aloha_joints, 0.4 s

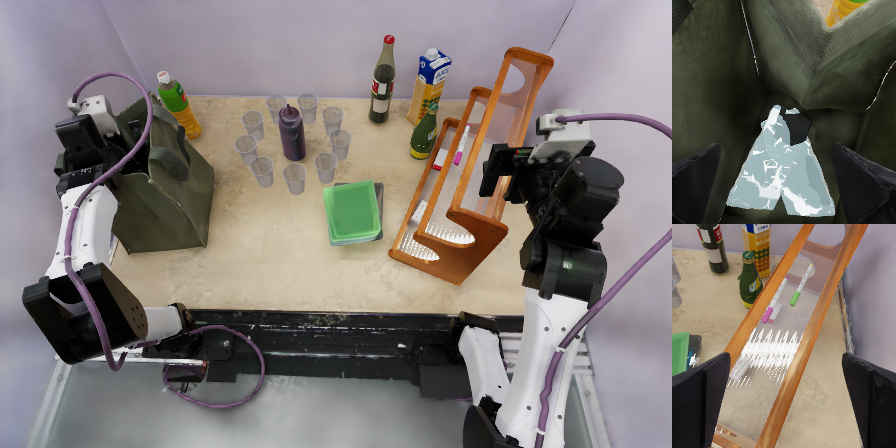R joints -15 43 68 -38 -13 -8, 254 -336 369, 97 -3 -24, 0 -100 9, 90. L joints 23 75 60 -17 0 0, 364 452 215, 78 32 -53, 37 -93 0, 90. Camera -144 -34 890, 46 1 -89, 2 -100 0
[0.398, 1.301, 1.050, -0.299, 0.006, -0.001, 1.00, -0.255, 0.750, 1.188, -0.667, -0.221, -0.143, 1.00]

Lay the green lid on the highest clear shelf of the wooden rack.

[0.389, 1.173, 1.370, -0.719, 0.015, -0.017, 1.00, -0.255, 0.750, 1.188, -0.667, -0.221, -0.143, 1.00]
